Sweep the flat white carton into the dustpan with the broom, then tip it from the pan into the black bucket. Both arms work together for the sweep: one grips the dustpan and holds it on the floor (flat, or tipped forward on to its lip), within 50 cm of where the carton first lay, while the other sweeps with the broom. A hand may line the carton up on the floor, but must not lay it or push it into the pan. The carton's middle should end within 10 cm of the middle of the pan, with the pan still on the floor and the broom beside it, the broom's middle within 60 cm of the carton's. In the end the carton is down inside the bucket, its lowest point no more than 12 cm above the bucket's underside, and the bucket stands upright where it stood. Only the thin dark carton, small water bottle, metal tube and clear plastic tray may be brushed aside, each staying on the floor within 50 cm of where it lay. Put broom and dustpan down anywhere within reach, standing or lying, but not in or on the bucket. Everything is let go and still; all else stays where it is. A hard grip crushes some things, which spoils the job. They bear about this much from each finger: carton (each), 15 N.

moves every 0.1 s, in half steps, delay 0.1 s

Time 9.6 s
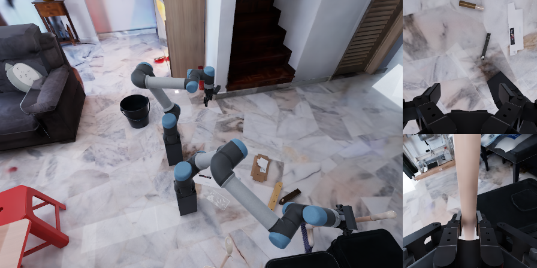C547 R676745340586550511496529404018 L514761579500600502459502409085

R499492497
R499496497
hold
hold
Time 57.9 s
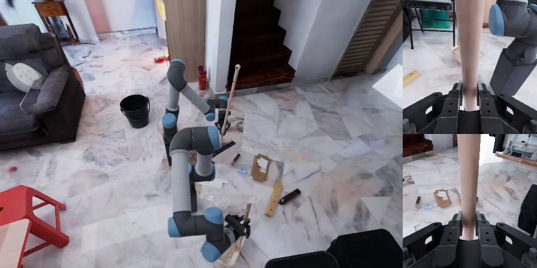C547 R557761349565546560570494429017 L541794525496547412400490499018

R519498512500538500490
R519498512498536499490
R517498511498534499490
R515498509498530499490
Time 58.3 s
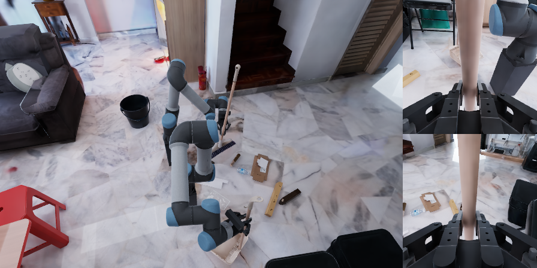C547 R559761350574546549558494419017 L541794525496547412400490499018

R514498508498528499490
R512500507500526500490
R512500507500524500490
R510500506500522500490
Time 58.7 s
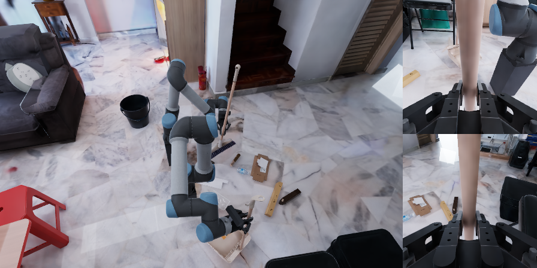C547 R561761351579546540548494412017 L541794525496547412400490499018

R510500506500520500490
R509500505500520500490
R507500504498516499490
R503488502498510499490
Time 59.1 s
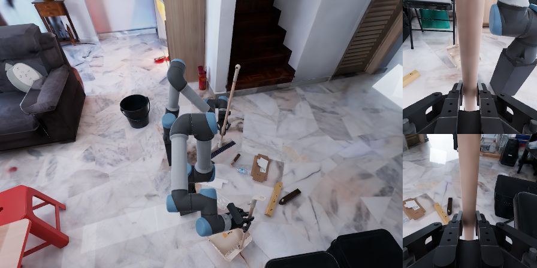C547 R563761352582546534541494409017 L541794525496547412400490499018

R501478503498506499490
R499480502
R499484502
R498488499
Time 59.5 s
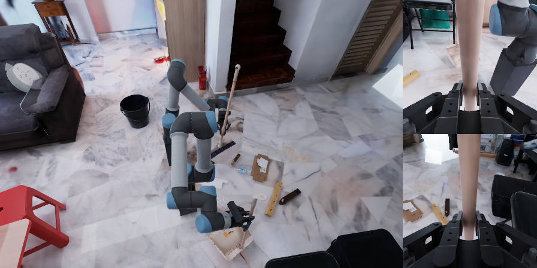C547 R563759352583546531537494407017 L541794525496547412400490499018

R498492499
R498494499
R498494499
R498496499
hold
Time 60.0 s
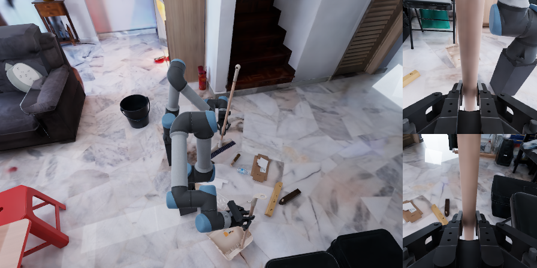C547 R563758352583546530537494407017 L541794525496547412400490499018

hold
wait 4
R507502504
R523506516501496503490
R548512537501492503490
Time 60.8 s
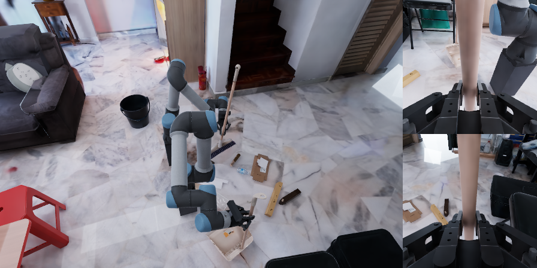C547 R563758352584546530537493407017 L541794525496547412400490499018

R578520564500486504490
R605526596500480507490
R629530629499476509490
R648532664498472508490
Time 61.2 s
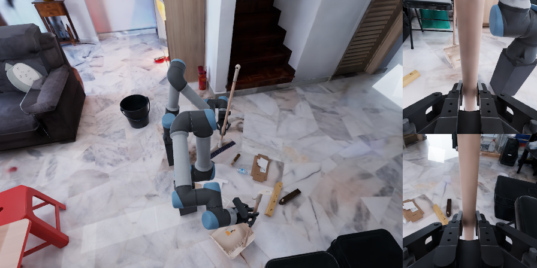C547 R571759358581548533541493409017 L541794525496547412400490499018

R659532699499468506490
R625526664500474504490
R622522691500472504490
R617520718501470503490
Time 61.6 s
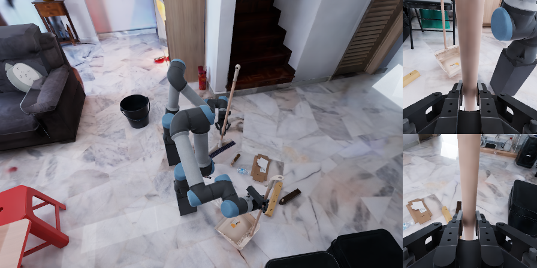C547 R589762378575551542552493415017 L541794525496547412400490499018

R614516756500468500490
R587514713500474500490
R574510734501472498490
R558506749504472498490
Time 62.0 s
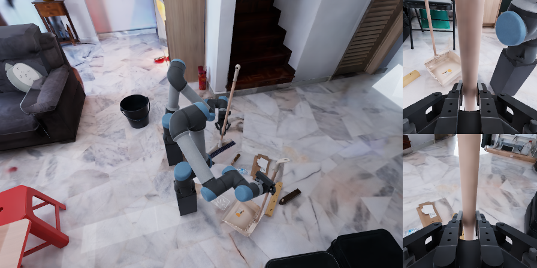C547 R602763404570551550562493421017 L541794525496547412400490499018

R539504700504476498490
R527502719505476496490
R512500724507474497490
R501498731507474497490
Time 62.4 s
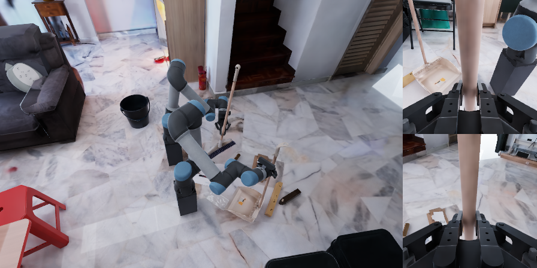C547 R608763429565550557569492428017 L541794525496547412400490499018

R490498722507474497490
R482498693507478497490
R482500647506484499490
R485502597506488499490
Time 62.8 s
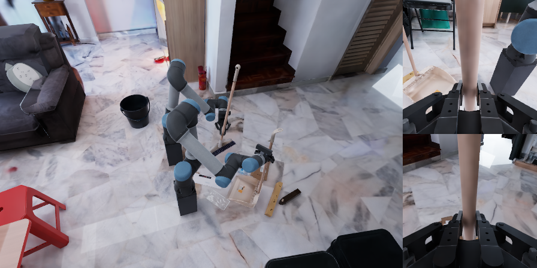C547 R608762455560547565576493435017 L541794525496547412400490499018

R490504558504494500490
R493506531
R495506516
R496506510
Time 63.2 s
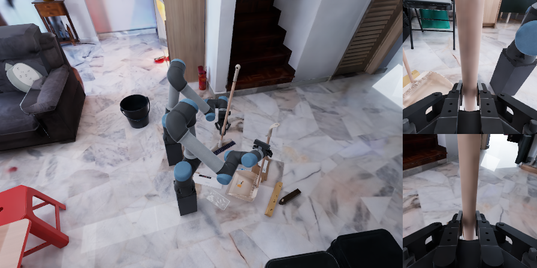C547 R607762463558546567578493438017 L541794525496547412400490499018

R498506508
R499506506
R498506503
R499504502
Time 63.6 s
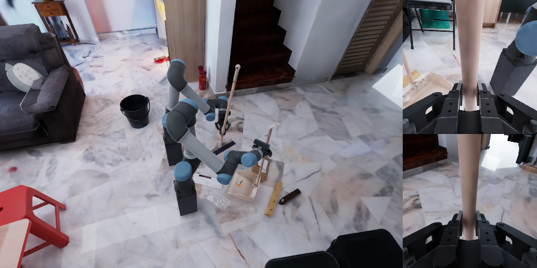C547 R606762465558546568578494438017 L541794525496547412400490499018

hold
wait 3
R487524502498498496490
R459568510496498491490
R441590515494496487490
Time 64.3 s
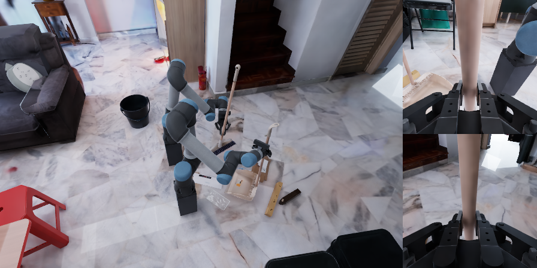C547 R606763465557546568578494438017 L541794525496547412400490499018

R448580515496498488490
R460556511496498491490
R477532507
R489514503
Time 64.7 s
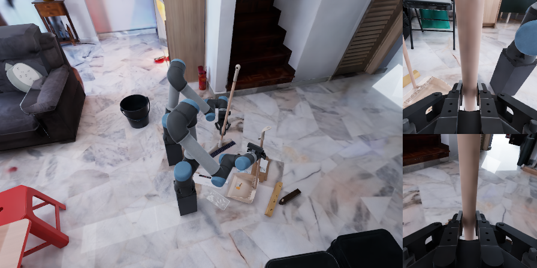C547 R600773467559544568579489439017 L541794525496547412400490499018

R496506500
R497506498
R498506499
R499506497
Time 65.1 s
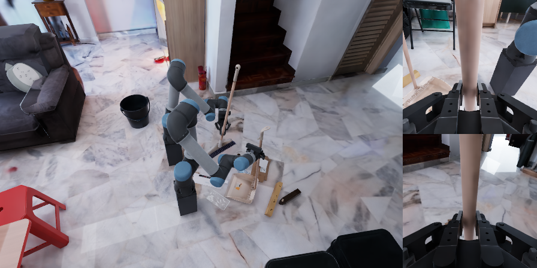C547 R599773467559543568579487440017 L541794525496547412400490499018

R499506497
R499506497
R499506497
R499506497
R499506497
R499506497
R499506497 L501502498
R499506497 L500512496502498504490
R499506497 L499526490505496508490
R499506497 L498546485508494514490
R499506497 L495566478512492522490
R499506497 L492586471515490528490
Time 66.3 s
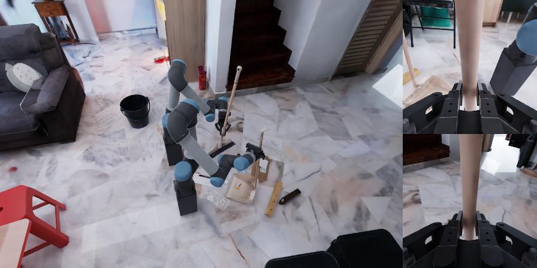C547 R599773467559543568579487440017 L541796524496548412401488497018

R499506497 L490602466519488533490
R499506497 L486618461522484537490
R499506497 L482630456524480541490
R499506497 L477638453528476543490
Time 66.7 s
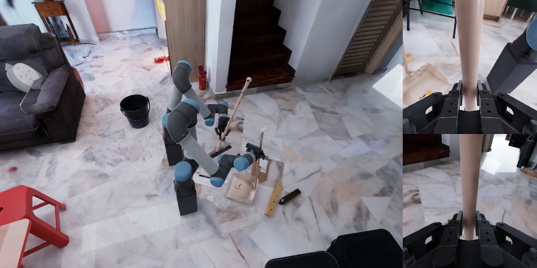C547 R599773467559543568579487440017 L541805521494553415403478493018

R499506497 L473644453528472546490
R499506497 L467648454530470547490
R499506497 L462648455531466545490
R499506497 L456648457531462545490
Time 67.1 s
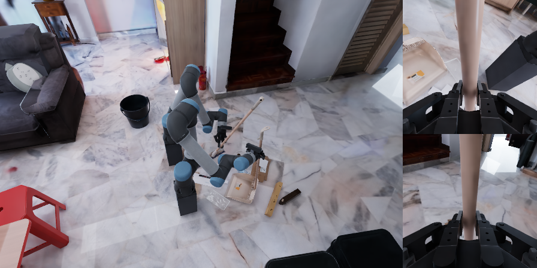C547 R599773467559543568579487440017 L538824514492562422411461478018

R499506497 L452644459532460543490
R499506497 L449638464530456542490
R499506497 L447630467530454539490
R499506497 L446620474527452536490
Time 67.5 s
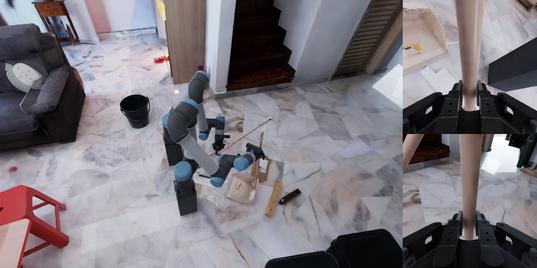C547 R599773467559543568579487440017 L533841509493570429424450458018

R499506497 L446610476525452532490
R499506497 L448598482523452531490
R499506497 L448588485521452527490
R499506497 L452576489518454525490
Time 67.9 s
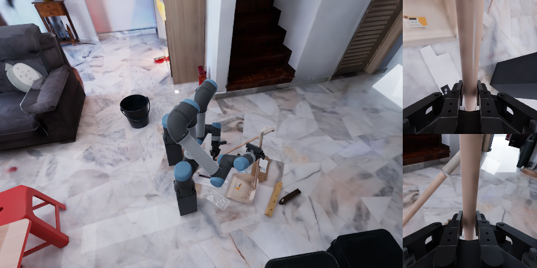C547 R599773467559543568579487440017 L527854506496576436442446439018

R499506497 L455566493515456521490
R499506497 L458556495512460519490
R499506497 L463546499511464516490
R499506497 L469538500508470514490
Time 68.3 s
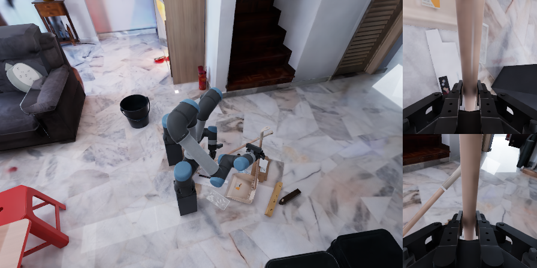C547 R599773467559543568579487440017 L523861505500580440457445428018

R499506497 L474528500507476511490
R499506497 L480520502505482508490
R499506497 L487514502504488505490
R499506497 L492510502502492504490
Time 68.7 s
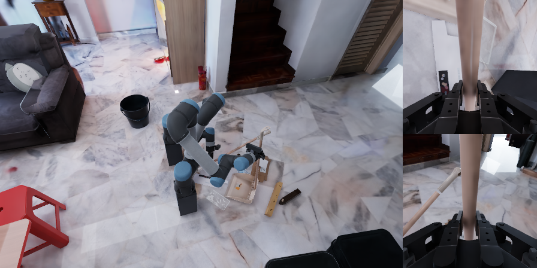C547 R599773467559543568579487440017 L519865504503582442469446422018

R499506497 L493506503
R499506497 L495506504
R499506497 L496504502
R499506497 L496504502
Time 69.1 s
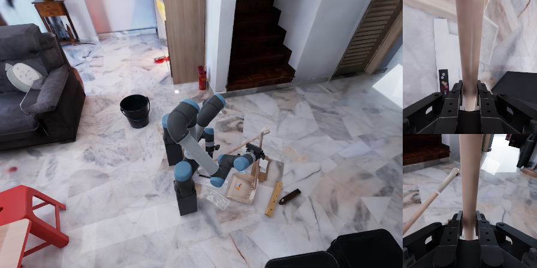C547 R599773467559543568579487440017 L519866504504582443473446420018

R499506497 L497502501
R499506497
R499506497
R499506497
R499506497
R499506497
R499506497
R499506497
R499506497 L500510500
R499506497 L500522500
R499506497 L500532500
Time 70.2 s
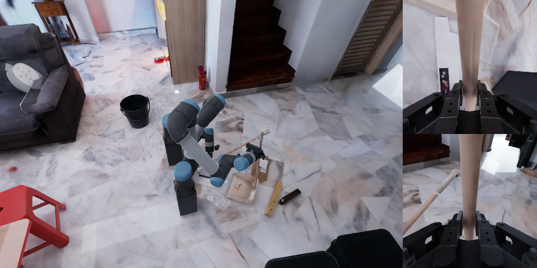C547 R599773467559543568579487440017 L518867505503582443473446420018

R499506497 L503540499
R499506497 L504540498
R499506497 L506540499499500497490
R499506497 L517524496498500492490
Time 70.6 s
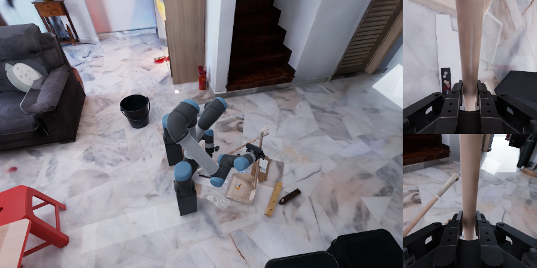C547 R599773467559543568579487440017 L518871505503582444473446420018

R499506497 L526508492497500486490
R499506497 L534492490494500482490
R499506497 L538480488494500480490
R499506497 L531480491494500482490
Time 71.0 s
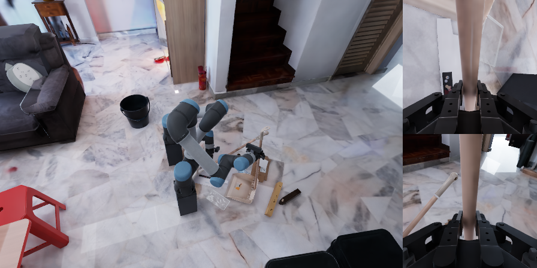C547 R599773467559543568579487440017 L520873504506582443471447421018

R499506497 L534476490494500482490
R499506497 L534474490495500481490
R499506497 L530478493496500483490
R499506497 L534474490494500482490
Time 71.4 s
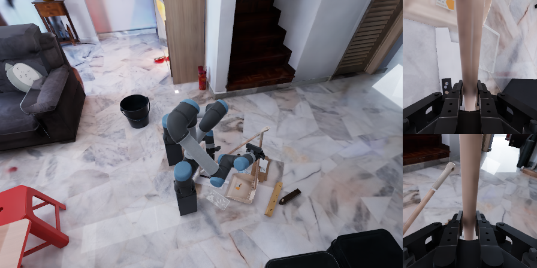C547 R599773467559543568579487440017 L524870503512580441467447422018

R499506497 L537472490494500480490
R499506497 L532476489494500482490
R499506497 L535472489494500480490
R499506497 L537472490494500480490
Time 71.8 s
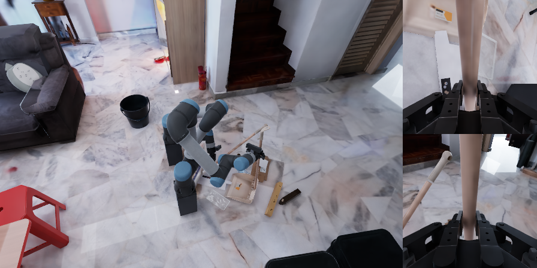C547 R599773467559543568579487440017 L527868502517578439463448423018

R499506497 L531476491494500482490
R499506497 L534474490494500480490
R499506497 L536474487494502480490
R499506497 L532478489495502481490
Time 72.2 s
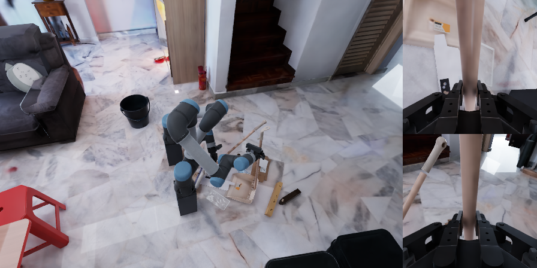C547 R599773467559543568579487440017 L531865501523575438459449424018

R499506497 L533478488494504480490
R499506497 L536478484495506478490
R499506497 L529482487494506482490
R499506497 L531480484494508480490
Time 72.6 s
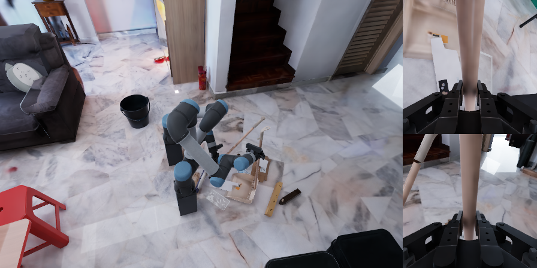C547 R599773467559543568579487440017 L534862500528571436454451426018

R499506497 L532480482494510480490
R499506497 L527484486494508482490
R499506497 L528484485494510482490
R499506497 L531482484493510481490
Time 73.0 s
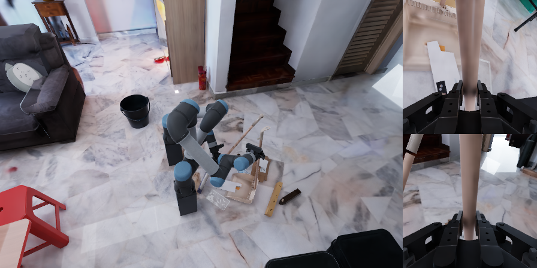C547 R599773467559543568579487440017 L537860498531568433447453429018

R499506497 L534482483492512479490
R499506497 L537480483490514478490
R499506497 L541482487490514475490
R499506497 L543482491488512474490
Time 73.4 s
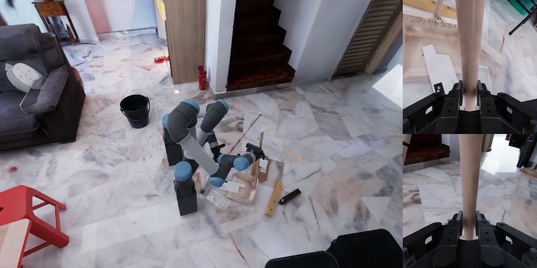C547 R599773467559543568579487440017 L541858496533563430440456433018

R499506497 L544484501489510472490
R499506497 L546484509487506471490
R499506497 L536488510490504478490
R499506497 L535490515490502478490
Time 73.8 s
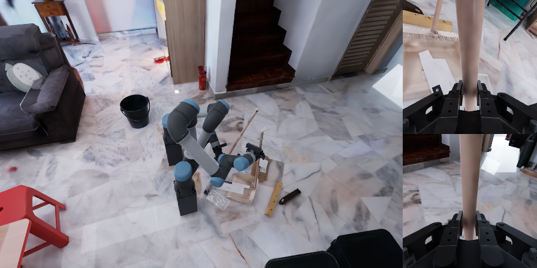C547 R599773467559543568579487440017 L546856495536556425433460438018

R499506497 L534492517491502480490
R499506497 L530492516491500480490
R499506497 L532494517491500480490
R499506497 L530494516491500480490
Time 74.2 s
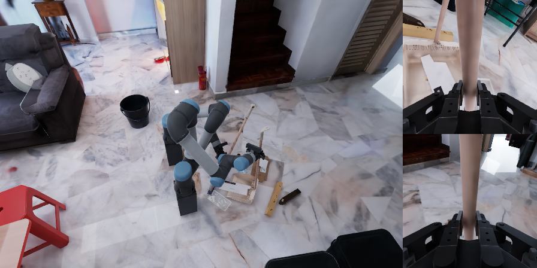C547 R599773467559543568579487440017 L550855497540550423429463440018

R499506497 L531496514491500480490
R499506497 L518486513492500486490
R499506497 L505476510495500490490
R499506497 L495472509497500493490
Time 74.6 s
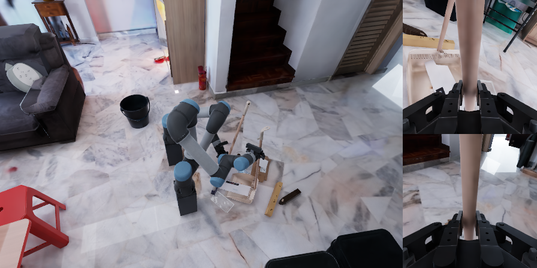C547 R599773467559543568579487440017 L553854499543545421427466441018

R499506497 L489464507
R499506497 L487458506
R499506497 L490458505
R499506497 L493468503
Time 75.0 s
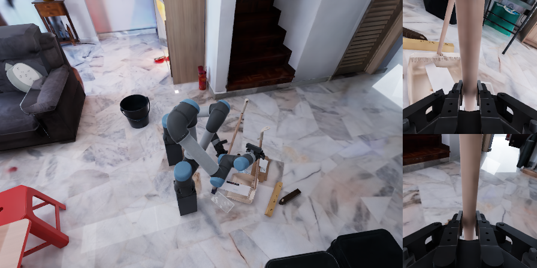C547 R599773467559543568579487440017 L552851500544543421426467441018

R499506497 L497476501
R499506497 L500486500
R499506497 L500490500
R499506497 L502494501
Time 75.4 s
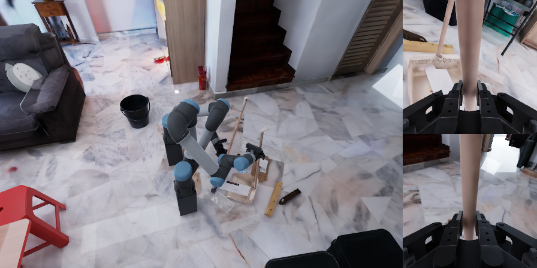C547 R599773467559543568579487440017 L551848500544543421426467441018

R499506497 L502494501
R499506497 L503496499
R499506497 L503496499
R499506497
R499506497
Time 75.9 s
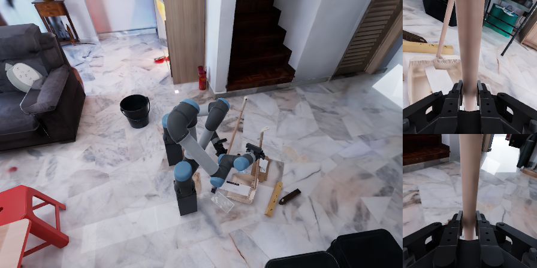C547 R599773467559543568579487440017 L551847500544543421426468441018

R499506497
R499506497
R499506497
R499506497 L502500504501498503490
R499506497 L509494508502498504490
R499506497 L519486519505494508490
R499506497 L528476531509492512490
R499506497 L535464545511488516490
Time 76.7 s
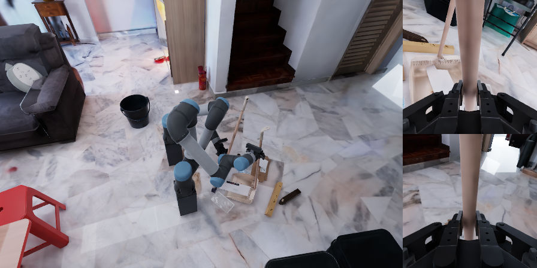C547 R599773467559543568579487440017 L552846501544544422427467440018

R499506497 L539454562513484520490
R499506497 L538446575516482524490
R499506497 L533440591519480526490
R499506497 L523436604522478530490
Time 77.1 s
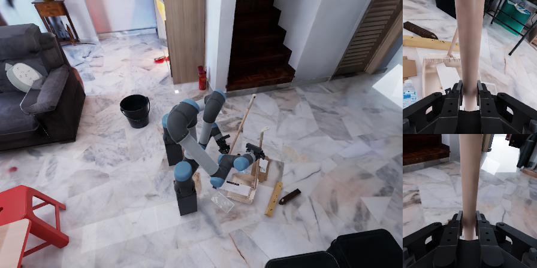C547 R599773467559543568579487440017 L557841507545551427433465434018

R499506497 L508434613522478533490
R499506497 L492434620521476534490
R499506497 L475436624520476536490
R499506497 L459440623518478535490
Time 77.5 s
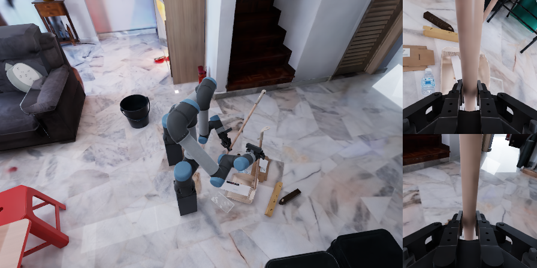C547 R599773467559543568579487440017 L559833520544563436445463425018

R499506497 L447446620517480534490
R499506497 L438452612516482531490
R499506497 L434460600513484529490
R499506497 L433466586512486526490
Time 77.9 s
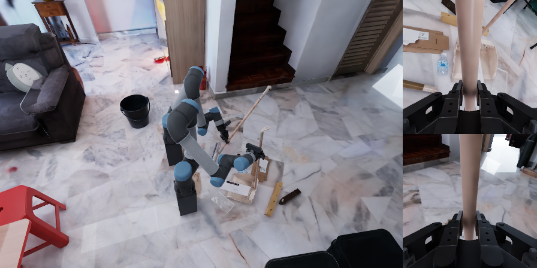C547 R599773467559543568579487440017 L554826534540574445457462418018

R499506497 L441474569510488522490
R499506497 L453482549507492516490
R499506497 L468490532505494510490
R499506497 L480496518503496507490
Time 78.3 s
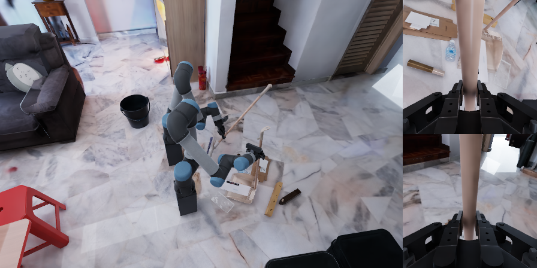C547 R599773467559543568579487440017 L548823543535579450464462415018

R499506497 L489500510
R499506497 L494502506
R499506497 L496502502
R499506497 L496502502
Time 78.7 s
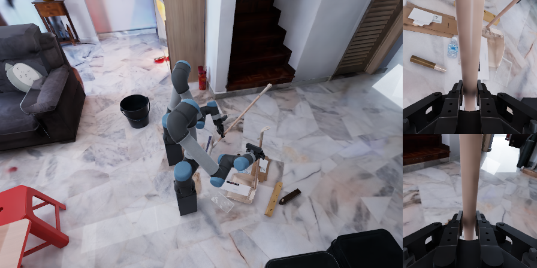C547 R599773467559543568579487440017 L546822545534580451466462414018

R499506497
R499506497
R499506497
R499506497
R499506497
R499506497
R499506497
R499506497
R499506497 L507504504
R499506497 L522520518501498506490
R499506497 L543542541504494512490
R499506497 L568572573507488523490
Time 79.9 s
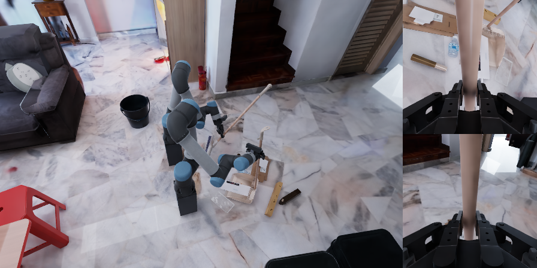C547 R599773467559543568579487440017 L546823546534581452467462413018

R499506497 L589604607510484534490
R499506497 L599634644512480545490
R499506497 L602664678511476554490
R499506497 L577634649509482543490
